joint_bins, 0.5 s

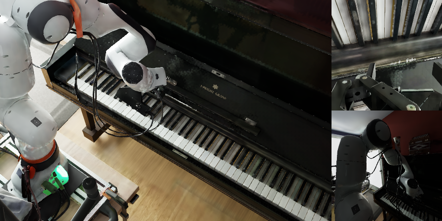R joints -3 12 -7 -143 103 161 -107, 487 -93 87, 49 20 -85, -4 98 21, 88. Camera -238 -695 1240, 47 34 -81, 59 -81 0

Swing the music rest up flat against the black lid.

126 128 130 128 128 128 128 255
